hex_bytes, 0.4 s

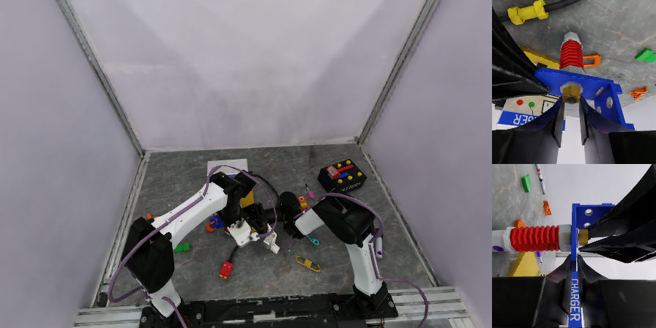R -39 767 414, -96 0 -27, 1 -100 -3, 6. L -82 747 406, -3 100 8, -83 2 -55, 22. Camera 893, -1 76 66, 100 2 0

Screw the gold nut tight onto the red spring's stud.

80A8087FE800800800FFF7F88018007FB7FF7FEFFF
